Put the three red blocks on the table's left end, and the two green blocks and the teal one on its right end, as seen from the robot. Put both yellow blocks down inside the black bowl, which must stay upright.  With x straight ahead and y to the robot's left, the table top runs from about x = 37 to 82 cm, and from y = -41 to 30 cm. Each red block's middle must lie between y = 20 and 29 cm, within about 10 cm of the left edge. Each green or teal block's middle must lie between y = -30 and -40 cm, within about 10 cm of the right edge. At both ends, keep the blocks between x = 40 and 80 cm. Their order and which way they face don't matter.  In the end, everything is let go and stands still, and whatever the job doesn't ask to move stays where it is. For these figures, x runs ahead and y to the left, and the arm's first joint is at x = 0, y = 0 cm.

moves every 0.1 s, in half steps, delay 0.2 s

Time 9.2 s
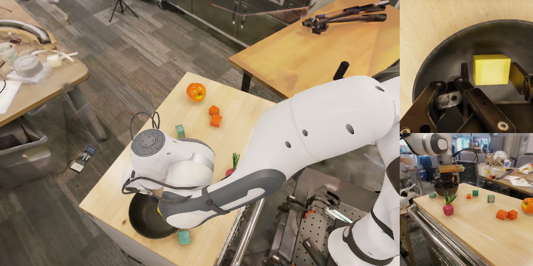C554 R470696325499600500567501426054e576575310

R507502498
R504500499
hold
hold
hold
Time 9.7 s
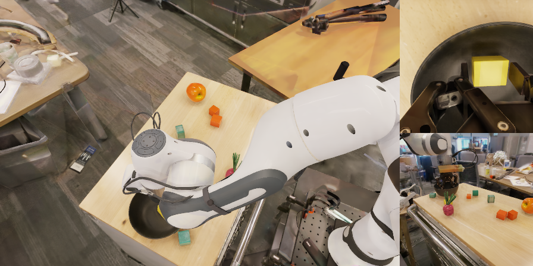C554 R471696325499600500567500426054e577575310

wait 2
R506480502
R510458503
R533430514504498495508
R558408523506496493508
R596412542510494488506
R628426554512492487500
R639460559512492487500
R638488557512490487500
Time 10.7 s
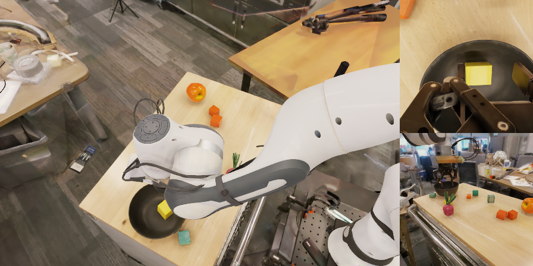C554 R479684329503600503567500426062e585571309

R606512543509490490500
R577526531506492493500
R541522518503492497500
R514514510500492500500
R497506510501494502500
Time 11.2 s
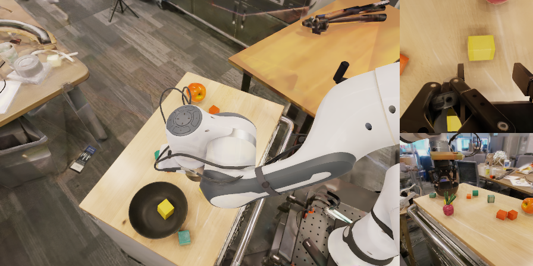C554 R500682337512599510568499427062e598566307

R489502509501494504500
R489500509501494504500
R487500509501494504500
R490500507501494504500
R492500506
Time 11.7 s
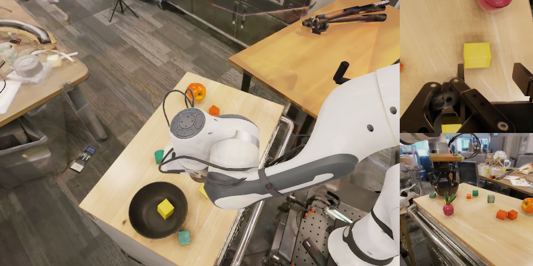C554 R502683337512599510569499428062e599566307

R496502501
hold
hold
hold
hold
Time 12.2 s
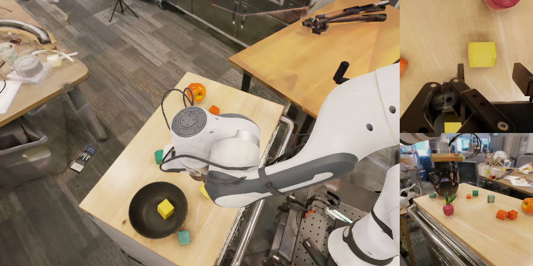C554 R501683338511599511571500429062e599566307

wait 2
R503518503
R505538506
R506568508
R508594509498502499500
R506590508
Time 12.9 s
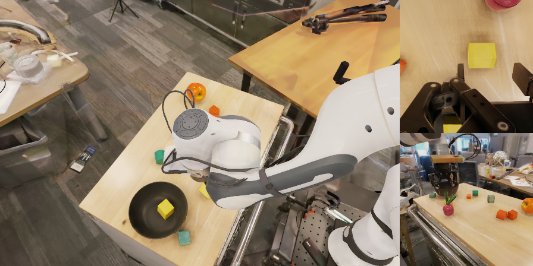C554 R502686338510599511571501429062e598566307

R504578509
R500548508
R496522507
R494508505
R494502505
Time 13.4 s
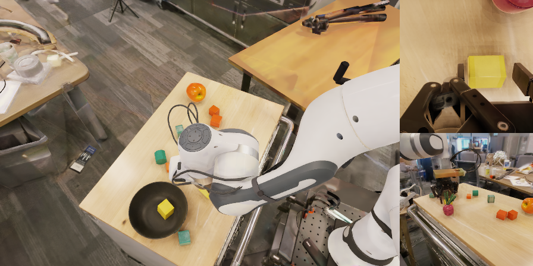C554 R503699339510599510571500430062e593567309

R496500505
R496502505
R496502505502504499460
R495502503502504499460
R496502501501502498460
R494502498501502498460
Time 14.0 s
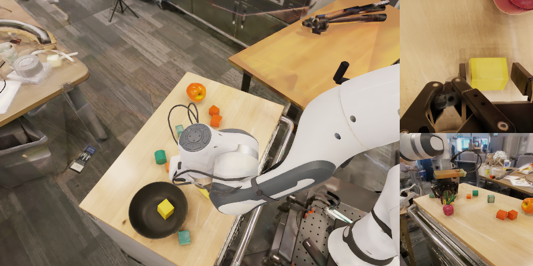C554 R503699340510599510571500429054e592568310

R495502496501502498460
R497502497501500498460
R501502496501500498460
R502502499
R504502499
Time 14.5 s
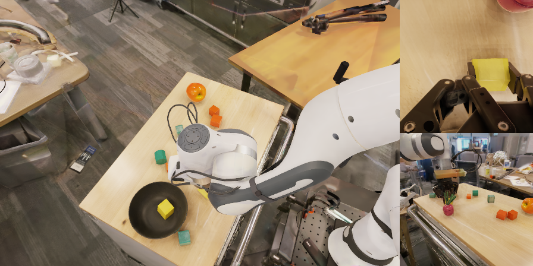C554 R502699340510599511570501429041e592568310

R504502499
R504502499
R504502499
R504502499
R504502499
R504502499
R504502499
R504502499
R504502499
R504502499
R504502499
R501476496
R498452493
R489404488
R478358483
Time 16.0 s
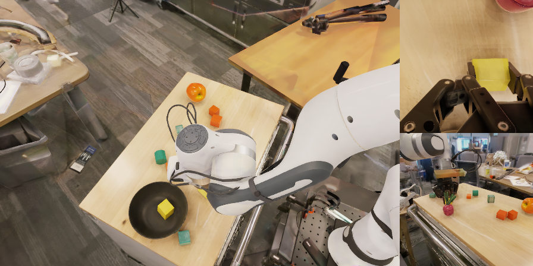C554 R503699340512599511570499429041e592568309

R460346472498500506490
R447354462498500508490
R412394437496500507490
R382432418496500507490
R353472403494502505490
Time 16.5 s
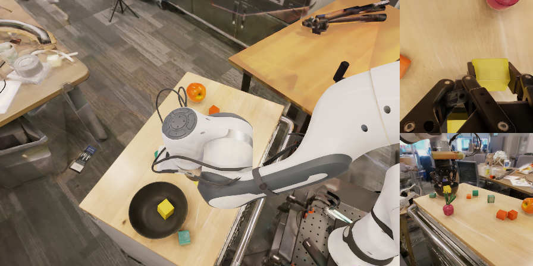C554 R498680337513598513570500429041e596567307

R334498398493502504490
R335528408493502502490
R342548421493502502490
R376566447493502502490
R405576468493502502490
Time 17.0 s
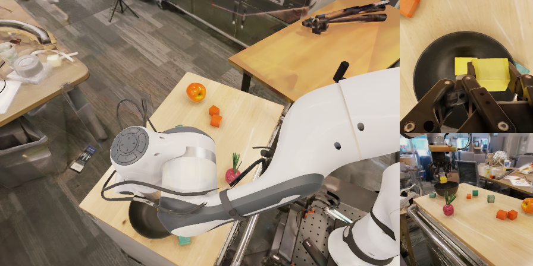C554 R476676321511598514571502429041e583572306

R437568488
R455556497496500505490
R465538500498500508490
R472524502497500510490
R474514503497500510490
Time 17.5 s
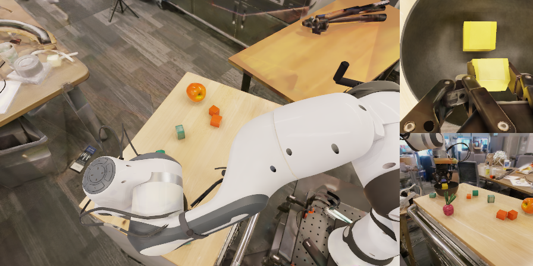C554 R465693316515598512570498428041e567582307

R476508505499500512490
R477504506499500512490
R480500505499498510490
R482496505499498510490
R482492503499498510490
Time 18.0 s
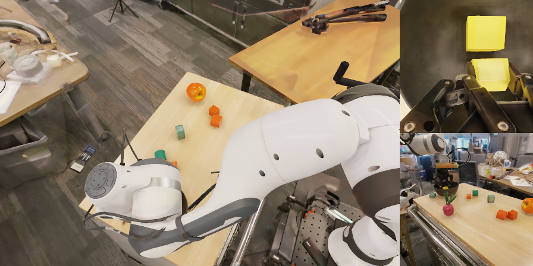C554 R464698316515598511570498428041e564584307

R482492503497498510490
R482492503497498510490
R482492503497498510490
R487492502498498508490
R495492503498498506515
R500494500499498504515
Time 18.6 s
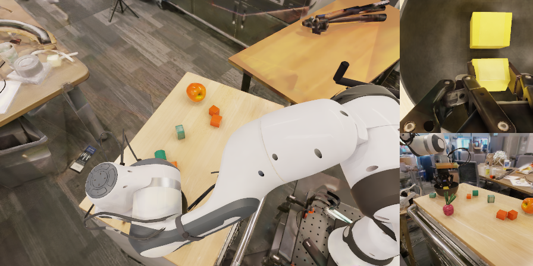C554 R463698316513599511570499428041e564584308

R504494499498498501515
R507494498498498499510
R507494496
R506494495
R505496497
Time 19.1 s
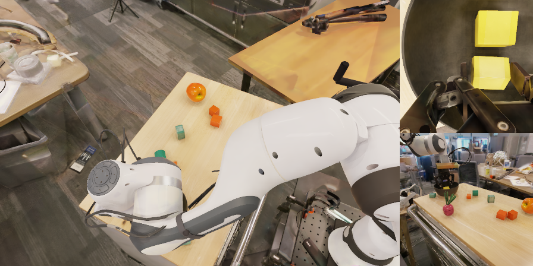C554 R462698317511599511570501428056e564584308

R502498499
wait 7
R500478500500502500500
R499456504498504499500
R506430535497518503494
R515408565494528505494
